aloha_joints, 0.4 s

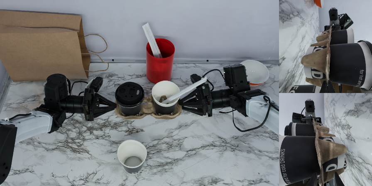R joints 15 135 100 -11 -75 46, 465 -111 129, -6 98 -19, -1 -20 -98, 23. L joints -14 131 80 33 74 -74, 453 115 132, 2 -100 -9, 1 -9 100, 3. Camera 2 0 864, 57 3 -82, 3 -100 -2
[-0.244, 2.293, 1.399, 0.582, 1.292, -1.298, 0.03, 0.260, 2.361, 1.742, -0.198, -1.301, 0.809, 0.24]

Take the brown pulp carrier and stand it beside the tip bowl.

[-0.243, 2.293, 1.399, 0.582, 1.292, -1.299, 0.02, 0.267, 2.354, 1.759, -0.210, -1.297, 0.815, 0.02]
